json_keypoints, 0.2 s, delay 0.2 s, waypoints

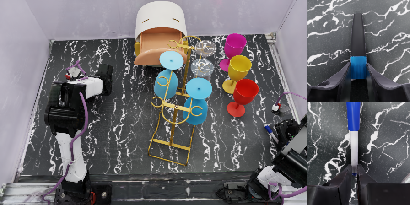R 176 -447 17, 34 16 -93, 40 -92 -2, 9. L 421 369 21, 30 83 -47, 94 -35 -2, 24. Camera -173 23 951, 51 2 -86, -1 -100 -3
{"right": {"points": [135.3, -466.3, 128.1, 170.7, -433.4, 17.3, 182.2, -460.1, 16.9]}, "left": {"points": [384.7, 269.0, 77.5, 441.1, 361.0, 20.6, 400.2, 376.2, 21.4]}}

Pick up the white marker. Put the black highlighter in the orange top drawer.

{"right": {"points": [136.4, -467.0, 133.9, 173.6, -438.7, 23.0, 181.5, -457.1, 22.7]}, "left": {"points": [384.6, 269.6, 82.5, 430.0, 365.1, 24.9, 411.3, 372.1, 25.2]}}
